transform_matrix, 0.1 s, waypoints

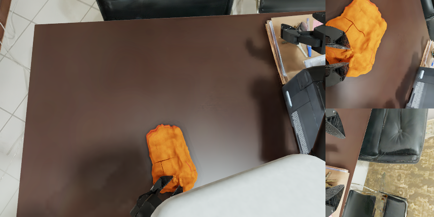R 595 -337 205, 79 20 -58, 27 -96 4, 92. L 179 25 30, 55 -57 -61, -71 -70 1, 25. Camera 154 64 852, 30 -2 -95, -6 -100 0
right matrix: 0.553 0.274 0.787 0.595 0.188 -0.961 0.203 -0.337 0.812 0.036 -0.583 0.205; gripper: 0.092
left matrix: 0.433 -0.711 0.554 0.179 -0.426 -0.703 -0.569 0.025 0.794 0.010 -0.608 0.030; gripper: 0.025

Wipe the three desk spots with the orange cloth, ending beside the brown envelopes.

left matrix: 0.434 -0.708 0.557 0.176 -0.438 -0.707 -0.556 0.052 0.787 -0.002 -0.616 0.029; gripper: 0.000
